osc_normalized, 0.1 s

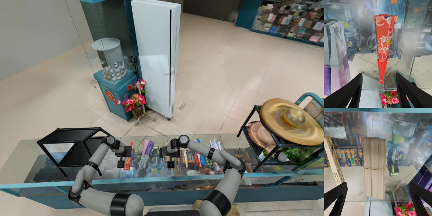R 405 -26 156, 9 0 -100, 0 100 0, 88. L 435 280 136, 14 -2 -99, 7 100 -2, 47. Camera -74 32 1166, 68 -2 -73, -4 -100 -1

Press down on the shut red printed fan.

[0.000, 0.000, 0.000, 0.000, 0.000, 0.000, -0.97, -0.001, -0.002, 0.019, 0.000, 0.000, 0.000, -0.07]
